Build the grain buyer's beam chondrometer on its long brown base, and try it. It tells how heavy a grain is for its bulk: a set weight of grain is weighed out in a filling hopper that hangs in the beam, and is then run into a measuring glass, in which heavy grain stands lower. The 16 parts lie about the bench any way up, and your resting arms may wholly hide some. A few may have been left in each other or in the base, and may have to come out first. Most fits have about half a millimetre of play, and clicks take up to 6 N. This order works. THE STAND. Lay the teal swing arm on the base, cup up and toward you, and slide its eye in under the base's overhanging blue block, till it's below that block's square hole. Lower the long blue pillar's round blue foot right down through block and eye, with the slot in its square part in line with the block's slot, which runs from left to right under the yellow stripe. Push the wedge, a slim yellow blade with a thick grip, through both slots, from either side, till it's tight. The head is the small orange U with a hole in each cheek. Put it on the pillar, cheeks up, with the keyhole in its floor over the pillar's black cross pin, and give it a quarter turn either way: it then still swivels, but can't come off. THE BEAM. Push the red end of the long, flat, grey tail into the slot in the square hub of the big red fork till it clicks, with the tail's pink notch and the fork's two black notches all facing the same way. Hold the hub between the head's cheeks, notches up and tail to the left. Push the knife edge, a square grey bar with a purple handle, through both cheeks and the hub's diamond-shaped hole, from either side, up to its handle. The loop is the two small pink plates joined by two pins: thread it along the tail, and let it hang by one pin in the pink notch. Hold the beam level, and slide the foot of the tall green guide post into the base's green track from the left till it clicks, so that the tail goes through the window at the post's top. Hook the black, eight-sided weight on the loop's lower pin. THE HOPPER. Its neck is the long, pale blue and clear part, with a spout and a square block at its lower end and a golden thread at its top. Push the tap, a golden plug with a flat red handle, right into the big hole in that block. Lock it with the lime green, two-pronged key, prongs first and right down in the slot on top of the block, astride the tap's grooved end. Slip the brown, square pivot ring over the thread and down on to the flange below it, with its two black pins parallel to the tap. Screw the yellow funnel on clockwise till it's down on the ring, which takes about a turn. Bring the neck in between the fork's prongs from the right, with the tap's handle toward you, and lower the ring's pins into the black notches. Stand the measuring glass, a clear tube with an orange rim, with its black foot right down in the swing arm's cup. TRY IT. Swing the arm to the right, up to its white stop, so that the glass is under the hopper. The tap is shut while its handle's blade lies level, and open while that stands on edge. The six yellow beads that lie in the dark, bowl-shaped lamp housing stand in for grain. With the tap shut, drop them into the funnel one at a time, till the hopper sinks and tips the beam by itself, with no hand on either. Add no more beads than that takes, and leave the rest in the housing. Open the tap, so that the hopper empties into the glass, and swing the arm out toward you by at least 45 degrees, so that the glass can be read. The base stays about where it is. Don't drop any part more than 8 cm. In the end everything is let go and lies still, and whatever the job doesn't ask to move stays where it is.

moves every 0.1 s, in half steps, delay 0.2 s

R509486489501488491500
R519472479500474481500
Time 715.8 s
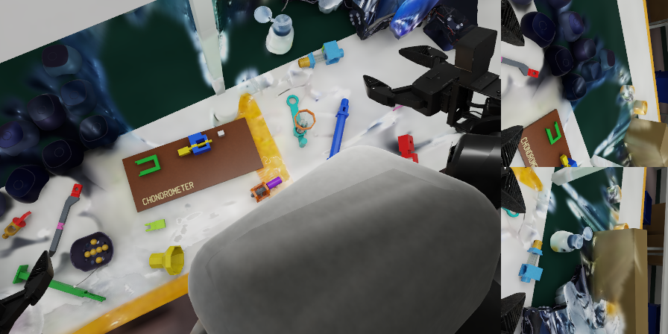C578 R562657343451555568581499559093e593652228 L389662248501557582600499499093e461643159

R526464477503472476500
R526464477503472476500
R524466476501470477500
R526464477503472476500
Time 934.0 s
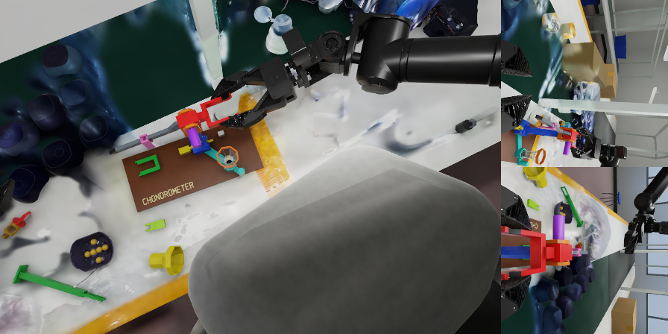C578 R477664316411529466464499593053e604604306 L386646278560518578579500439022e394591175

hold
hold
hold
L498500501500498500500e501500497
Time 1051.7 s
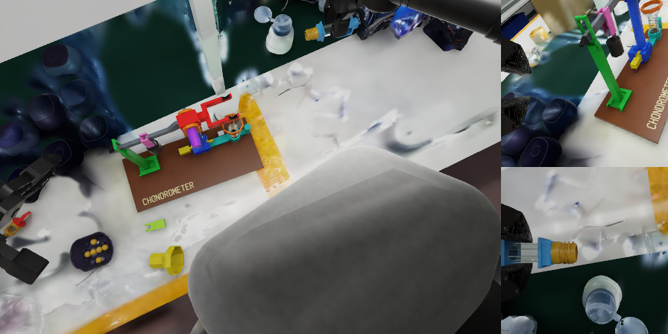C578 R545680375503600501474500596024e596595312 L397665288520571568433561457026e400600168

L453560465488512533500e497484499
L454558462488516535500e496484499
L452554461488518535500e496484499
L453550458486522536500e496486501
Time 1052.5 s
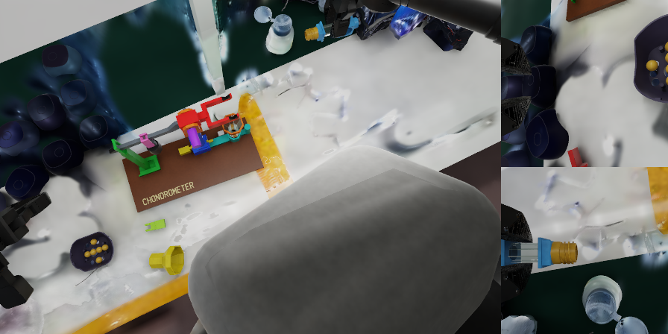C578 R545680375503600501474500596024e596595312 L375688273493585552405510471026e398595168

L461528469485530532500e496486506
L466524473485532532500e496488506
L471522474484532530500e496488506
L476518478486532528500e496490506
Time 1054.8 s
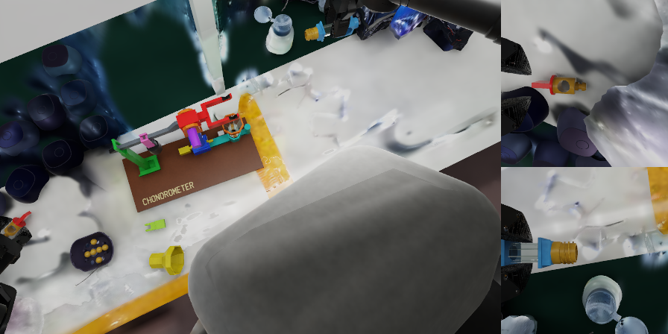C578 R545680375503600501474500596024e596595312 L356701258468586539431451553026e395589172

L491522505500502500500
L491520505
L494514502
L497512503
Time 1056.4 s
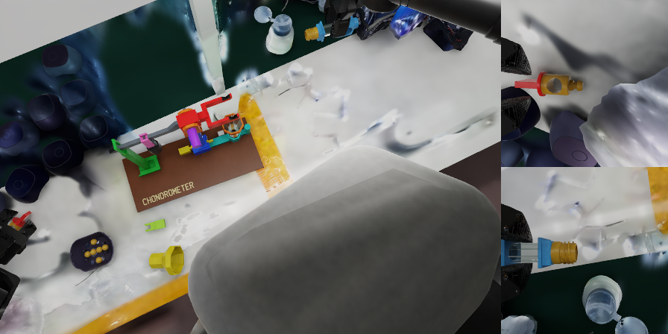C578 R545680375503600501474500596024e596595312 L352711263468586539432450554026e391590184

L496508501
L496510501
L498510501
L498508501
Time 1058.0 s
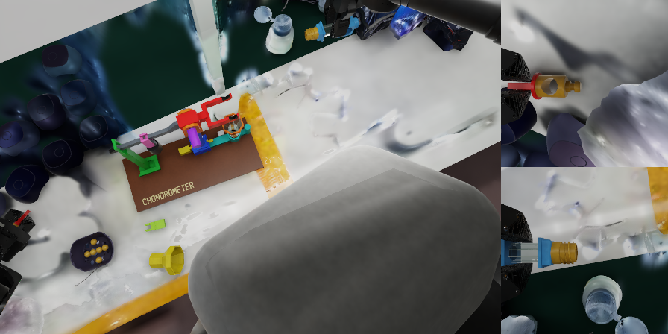C578 R545680375503600501474500596024e596595312 L351714264468586539432450554008e390590187

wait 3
L502476499e503496478
L502428499e515492436
L497410505e519492429
L496442514e513498460
L499480511
hold
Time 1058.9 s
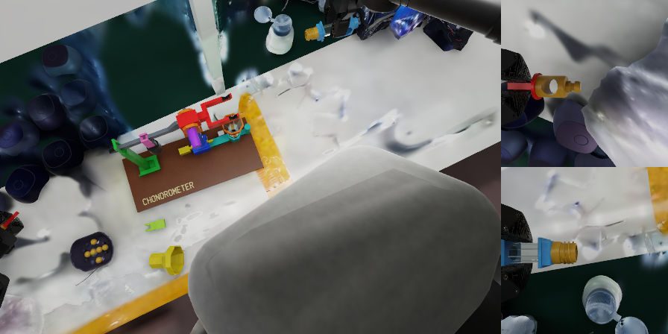C578 R545680375503600501474500596024e596595312 L351704262468587538432451555008e392589179

hold
hold
L521498506503502495492e502502493
L575492518508508480492e512506471
L653476539519518460492e526516443
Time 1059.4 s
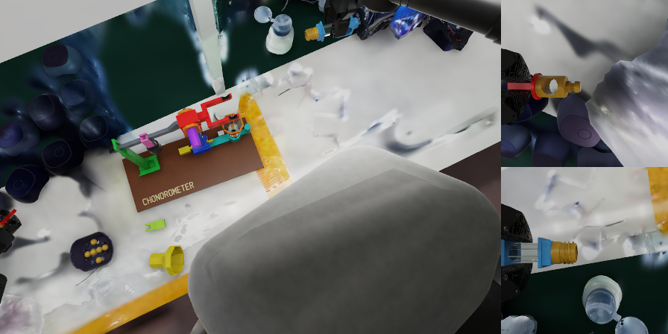C578 R545680375503600501474500596024e596595312 L352701264469586539432451554008e394589176

L726444562532528443492e543534423
L787396585544538435492e557556415
L826336593557550436492e572582422
L700382560538532463492e545556458
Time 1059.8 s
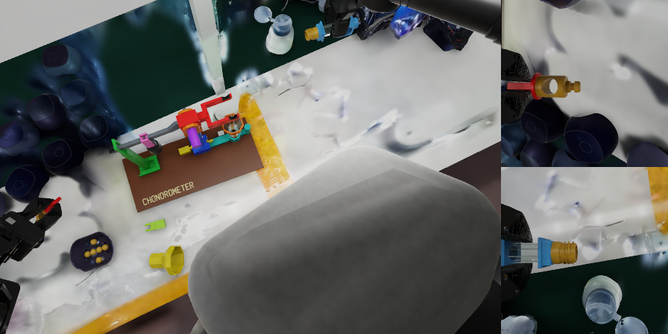C578 R545680375503600501474500596024e596595312 L388693273504583555427465559008e399594166

L697348546544538467492e550568472
L767268532565558460492e572600475
L689326519548540472492e551570488
L653332493548536480492e547570504
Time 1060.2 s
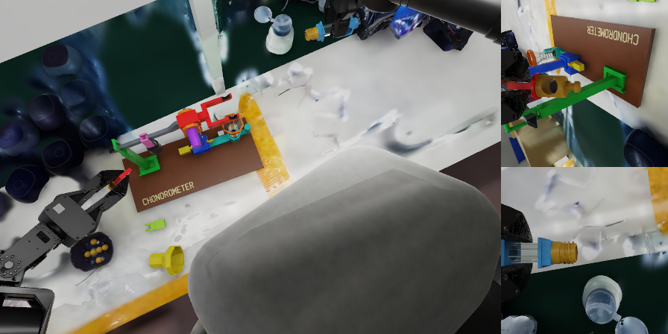C578 R545680375503600501474500596024e596595312 L440661284549552570438465570008e411608156

L677294462562548482492e559584513
L668294446563548488492e555582522
L592378460541526495492e534552521
L534450483516510497492e515520508
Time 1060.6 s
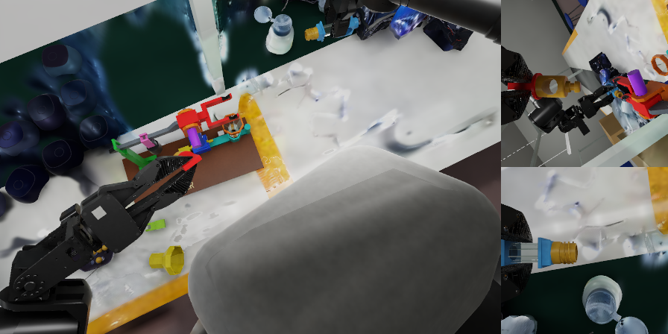C578 R545680375503600501474500596024e596595312 L474626282574520564453448571008e421623155

L507490496
hold
hold
hold
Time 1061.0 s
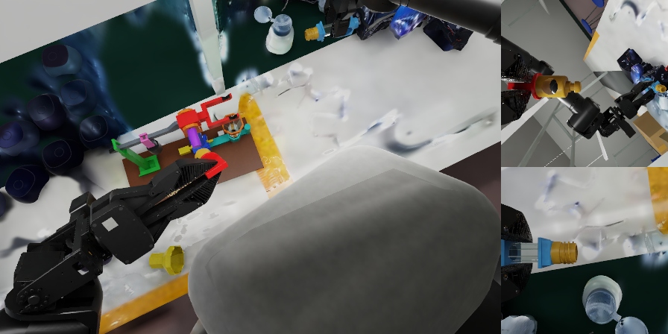C578 R545680375503600501474500596024e596595312 L485611277582508557460437566008e426629158

L494508506e499502504
L486524515e495506512
L485532518e494506513
L491520511e496504508
L497506503
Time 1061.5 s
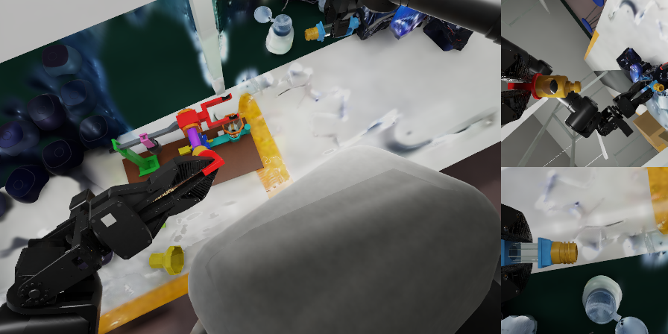C578 R545680375503600501474500596024e596595312 L484613279582507557459437566008e425630159

hold
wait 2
R479488481492504507490
R460476460481506514490
R459474463484504516490
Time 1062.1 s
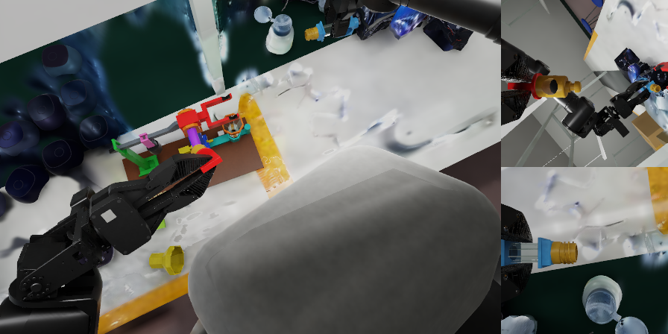C578 R545680374502600499474501597024e596595312 L483615279582507557459437566008e425630160

R457474463484506516490
R454472456480508517490
R461476462484504516490
R458476461484504516490
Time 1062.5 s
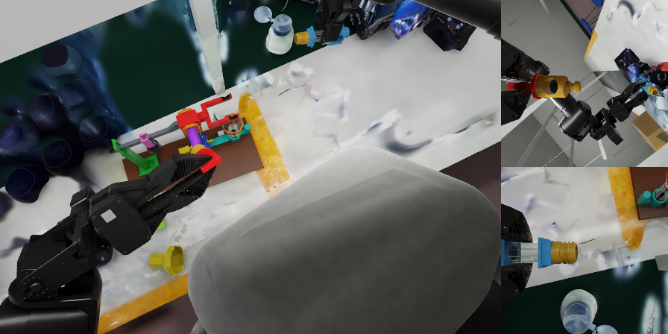C578 R537675366491599486479511597024e596594312 L483615279582507557459437566008e425630160

R454474454480506517490
R461478462483504514490
R460478460482504516490
R453474452478506517490
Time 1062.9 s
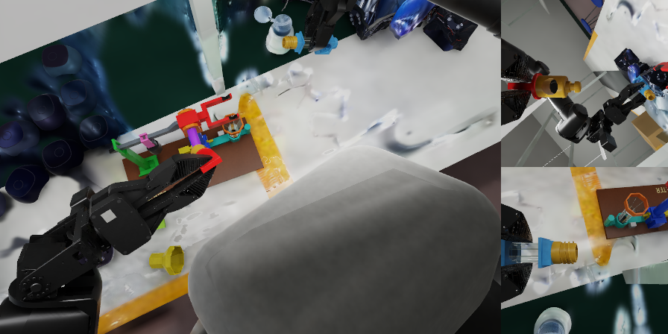C578 R529669358479595475481521596024e596595312 L483615279582507557459437566008e425630160

R460476460483506514490
R458476461484504516490
R454472454481506519490
R460476460483506514490e500500500
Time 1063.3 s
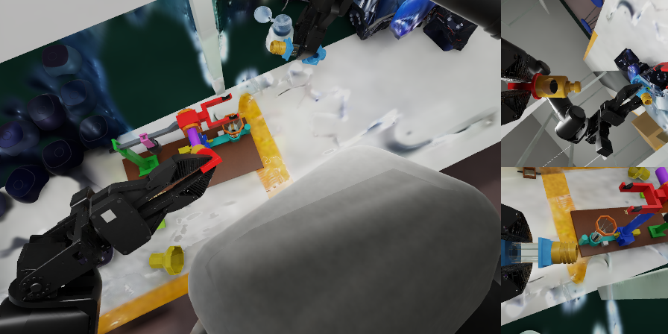C578 R521664349468588464482532593024e596595312 L483615279582507557459437566008e425630160

R460476460483504514490e500500500
R457472457480506517490
R461476462484506516490
R460478460484504516490
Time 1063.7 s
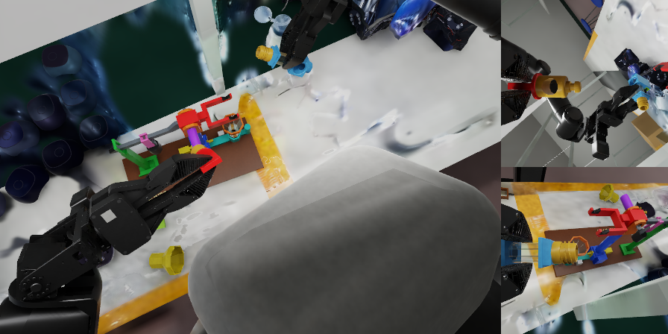C578 R512659341457578454482542589024e596596312 L483615279582507557459437566008e425630160

R454472454478506517490
R460476460481506514490
R460476460484504516490
R454472454481506519490
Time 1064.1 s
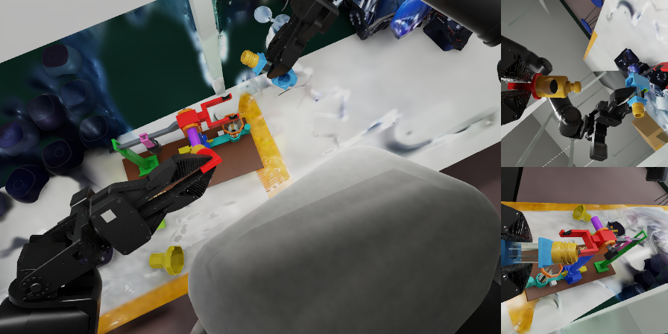C578 R504653333446566447480551584024e596600311 L483615279582507557459437566008e425630160

R461476458482504516490
R461476458481504514490
R454472454480506517490
R461476458482504516490
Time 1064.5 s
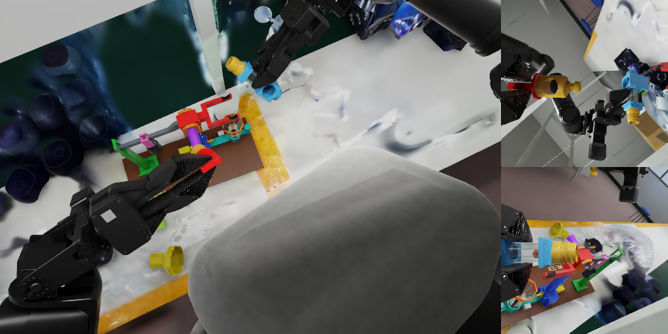C578 R497649325438554443478558578024e596604310 L483615279582507557459437566008e425630160

R464476459482504516490
R456472455480506517490e501524489
R461476458481506514490e501520491
R464476459481506514490
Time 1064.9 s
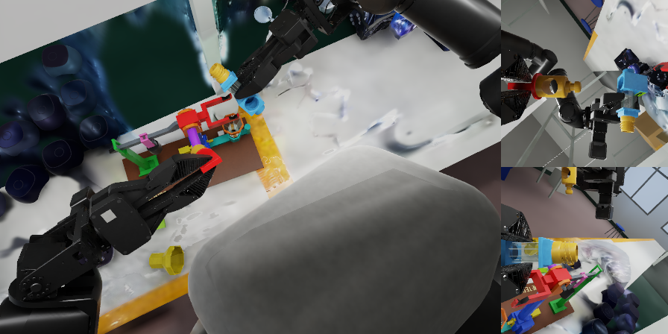C578 R487643316429536439473566570024e596610308 L483615279582507557459437566008e425630160

R456472453480506517490
R461476458482504516490
R463474457482504516490
R460472460482506516490
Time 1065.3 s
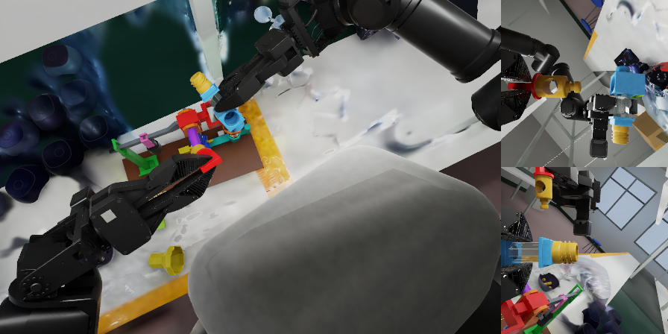C578 R480638309424522439470571563024e596614305 L483615279582507557459437566008e425630160

R464474459482504516490
R480486477490502509490
R483490480492502507490
R479484481490502507490
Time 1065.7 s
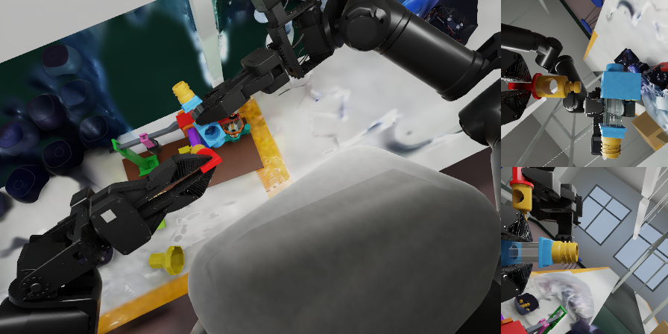C578 R472633300420505440464575555024e595622301 L483615279582507557459437566008e425630160

R482486476490502507490
R484488484494502506490
R488490487494502506490
R488490489494502506490
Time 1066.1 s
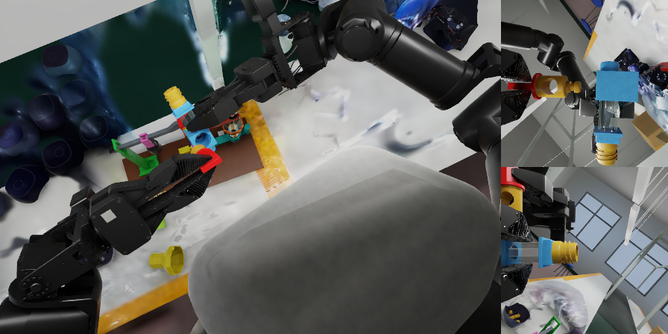C578 R469631297419499441461576552024e594625299 L483615279582507557459437566008e425630160

R491492490495500504490
R491492490497500503490e500500500
R491492490497502503490
R493496490497502503490
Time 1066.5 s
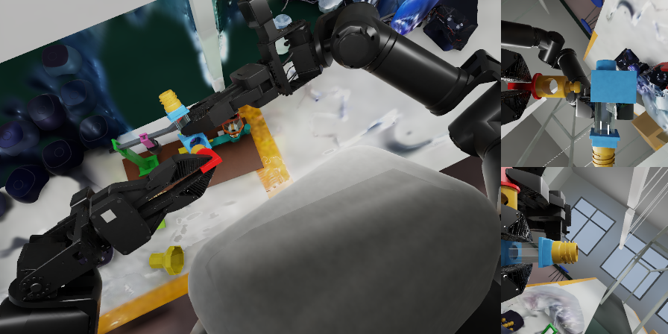C578 R467629295419494442459577550024e593627298 L483615279582507557459437566008e425630160

R496496493
R499498496
R499496498
hold
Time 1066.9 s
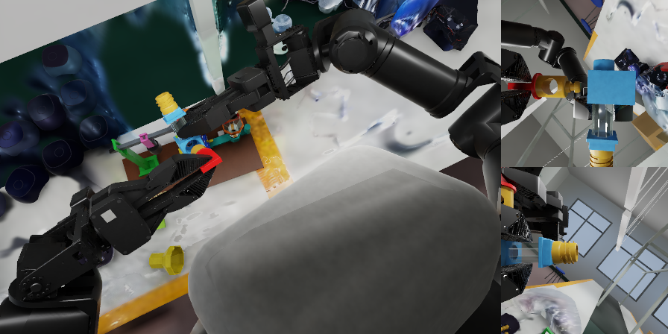C578 R466629294418493443459577549024e593627298 L483615279582507557459437566008e425630160

R498496501
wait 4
L499504503
L496510506
L497508505
L497506503
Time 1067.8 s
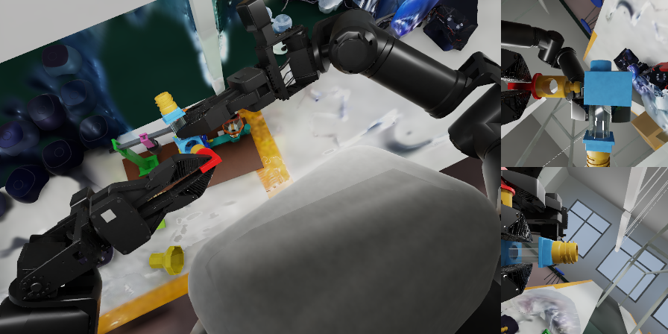C578 R466628294418492443458577549024e593627298 L483616280582507557459437566008e425630160

L497506503
L497506503e488492502
L497506503e485490500
L497508503
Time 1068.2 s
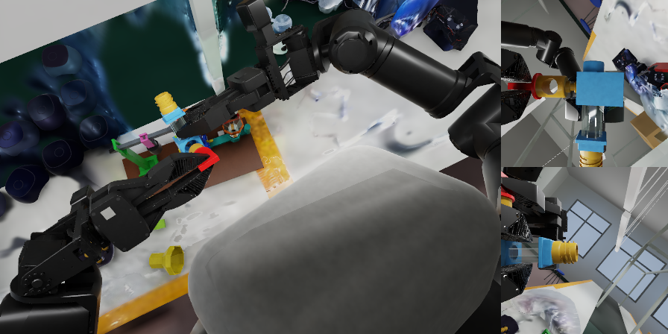C578 R466628294418492443458577549024e593627298 L482617280582508557459437566008e424631161

L497506505
L497502505
L497502503
L497504503
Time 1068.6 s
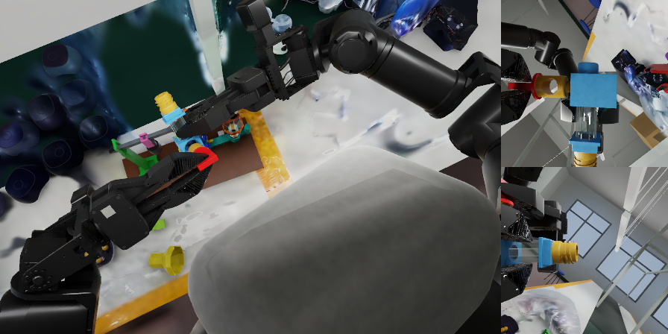C578 R466628294418492443458577549024e593627298 L481619281582508557460437567008e423630161

L497506505
L497504505502498499492e488490502
L497504503e485488500
L499510503
